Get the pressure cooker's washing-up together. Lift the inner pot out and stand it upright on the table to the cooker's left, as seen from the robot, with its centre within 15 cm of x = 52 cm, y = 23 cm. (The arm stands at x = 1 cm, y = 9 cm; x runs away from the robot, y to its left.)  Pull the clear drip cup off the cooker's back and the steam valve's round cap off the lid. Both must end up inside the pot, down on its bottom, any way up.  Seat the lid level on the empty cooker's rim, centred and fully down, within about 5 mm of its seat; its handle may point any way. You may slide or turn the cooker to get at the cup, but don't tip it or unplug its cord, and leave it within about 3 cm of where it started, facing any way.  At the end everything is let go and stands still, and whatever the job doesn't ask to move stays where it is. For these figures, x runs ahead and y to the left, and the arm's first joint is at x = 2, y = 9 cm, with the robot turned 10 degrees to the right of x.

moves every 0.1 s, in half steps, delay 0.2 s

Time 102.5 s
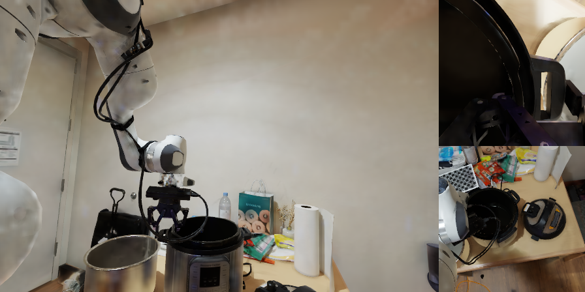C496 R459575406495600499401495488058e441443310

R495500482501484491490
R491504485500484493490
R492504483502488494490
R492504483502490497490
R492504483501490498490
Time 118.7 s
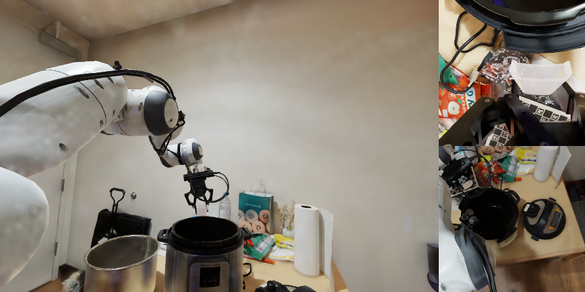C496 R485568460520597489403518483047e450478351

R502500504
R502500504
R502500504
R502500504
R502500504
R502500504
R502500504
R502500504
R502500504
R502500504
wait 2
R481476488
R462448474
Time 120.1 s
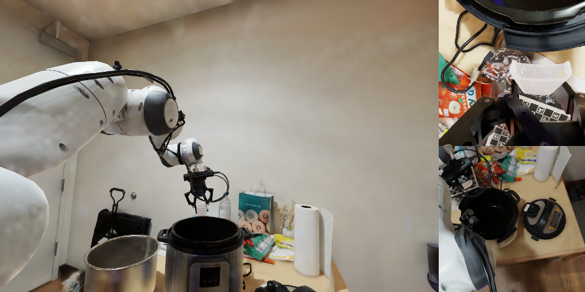C496 R485567460520597489403519483047e449477351

R432424454
R406406431499500502490
R396422410497500505490
R396444399497500508490
R402468393496500510490
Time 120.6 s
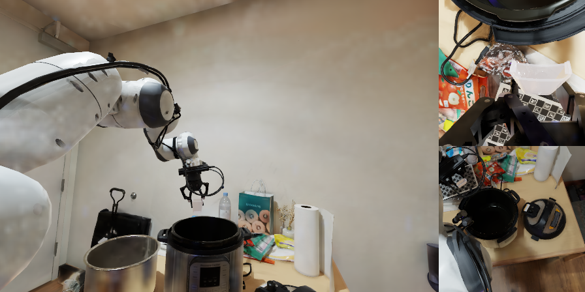C496 R476557459521598492403519483047e446472347

R432486412497500508490
R434496418500500507490
R430502420502500508490
R418504417504500509490
R433500429503500507490
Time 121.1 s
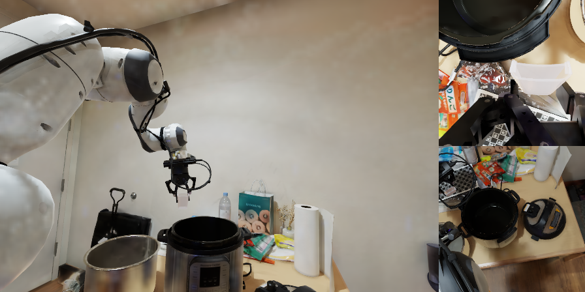C496 R462554449516598491403515483047e442460338

R431496426503500507490
R428496423505500508490
R419498418505500508490
R436498429503500507490
R434496425503500507490
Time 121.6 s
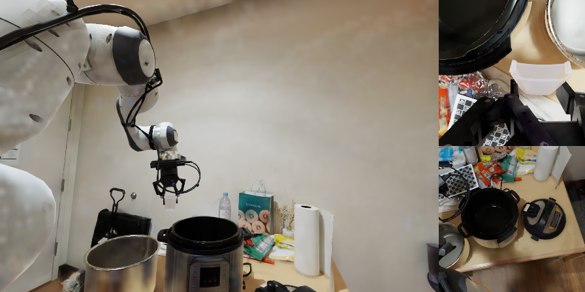C496 R449555441512599493402510483047e439454330

R431498423505500508490
R422498417506500509490
R441498429504500505490
R437498427504500505490
R434498425505500508490
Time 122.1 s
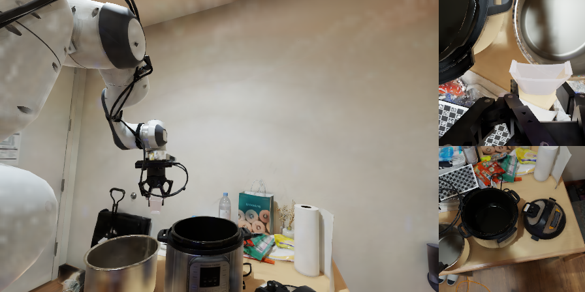C496 R437555433507600495402506483047e437449323

R423500420506500509490
R442498430504500505490
R442506428504500505490
R439512428506500506490
R436520426505500508490
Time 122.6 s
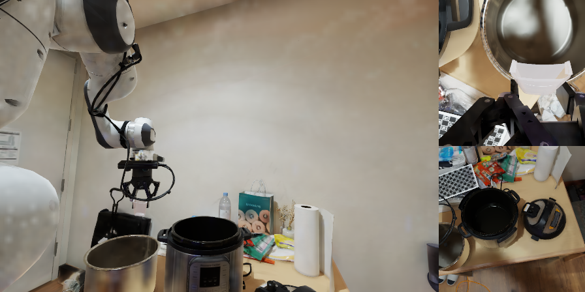C496 R424556424503600497402503483047e434445316

R447516434504500505490
R468526446
R485532457
R494538465
R496538469
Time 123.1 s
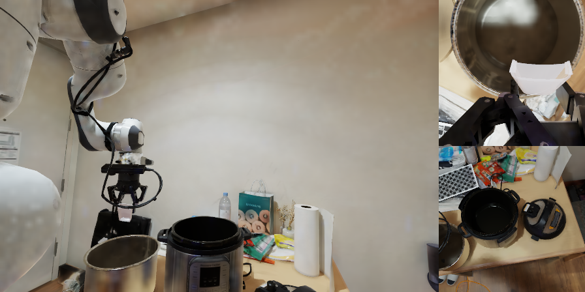C496 R416560418500600499402500482047e433443312

R496534473
R495530478
R494528480
R493526481
R493526481
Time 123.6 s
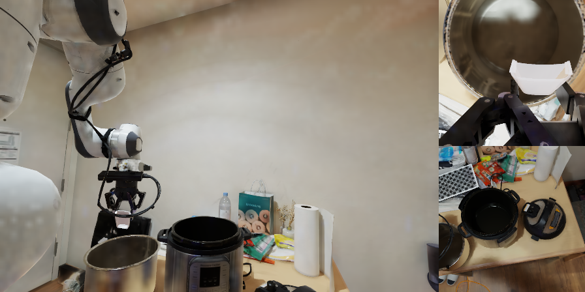C496 R416565417500600499401500483047e433444313

R494524480
R496520481
R497514482
R499508483
R499506483
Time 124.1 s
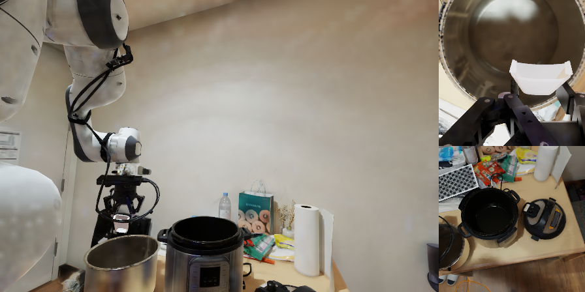C496 R415568417500600499401500483047e433444314

R499504483
R499504483
R500500486
R502496489
R503492495
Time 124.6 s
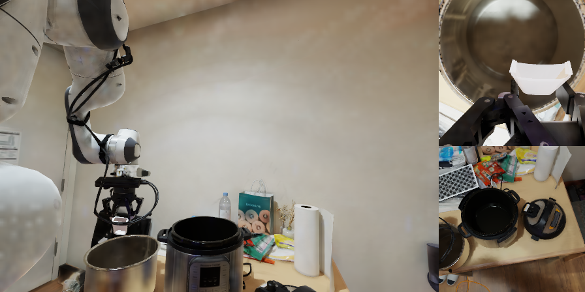C496 R415570415500600499401499483047e433444314

R504492498
R503494499
hold
hold
hold
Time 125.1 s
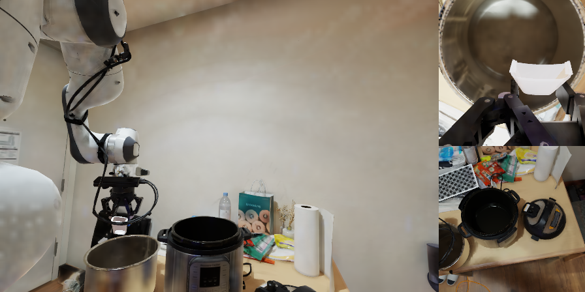C496 R415569414500600500401500483047e432444313

hold
R500532500
R499562502
R498572503
R497592505
R496600510
R498606511
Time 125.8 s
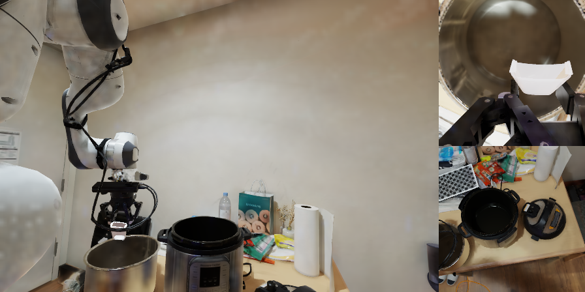C496 R415576413501600500402501483047e433445316

R498582511
R500584512
R500586512
R499596513
R500578512
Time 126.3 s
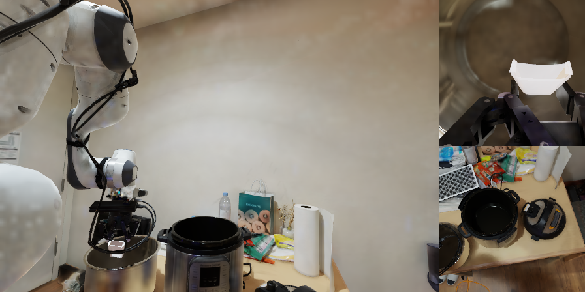C496 R415591413500600500402500483047e433450325

R500578512
R500572514
R501568517
R501560517
R502554520
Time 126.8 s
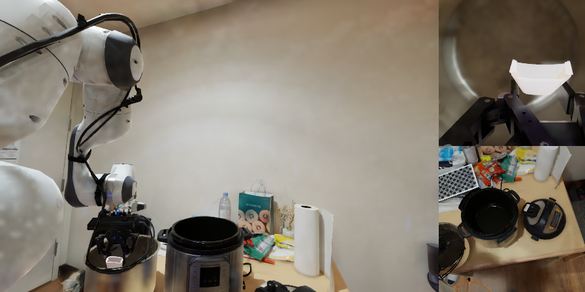C496 R415604412500600499402500483047e433455333

R502546520
R502542520
R502532520
R502530520
R503530518
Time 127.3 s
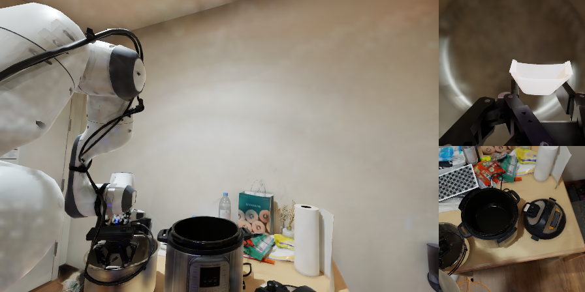C496 R414610412500600499402500483047e432459337

R503532518
R503534518
R503532518
R503526518
R504520517
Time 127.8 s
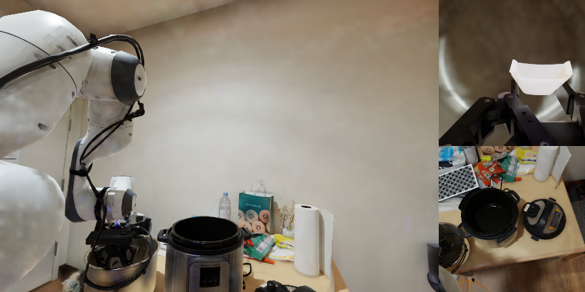C496 R414613412500600499402500483047e432461339

R504516517
R504514517
R503514514
R501512510
R500508504
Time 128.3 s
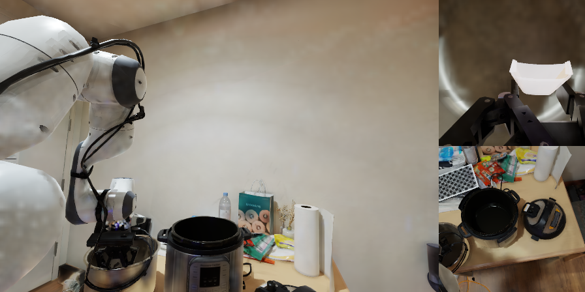C496 R415615414500600500401500483047e432462340

hold
hold
hold
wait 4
R501500498499500502523
R501500498499500502523
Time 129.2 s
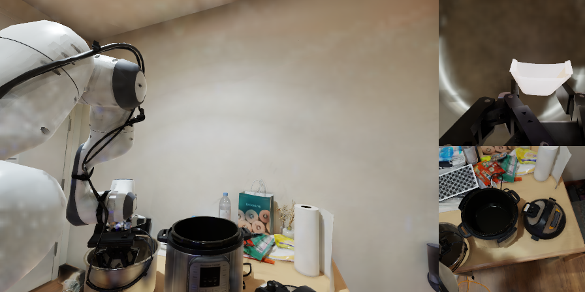C496 R415616415500600500401500483046e432463341

R501500498499500502523
R501498498499500502517
R501494503502500501508
R500492504
R500492504
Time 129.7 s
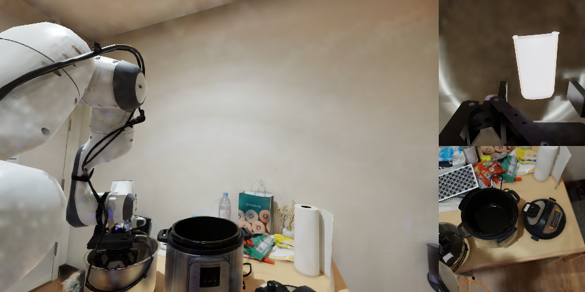C496 R415617414500600499401500483070e432464342

R499492502
R500492500
R498494499
R499494497
R498494496
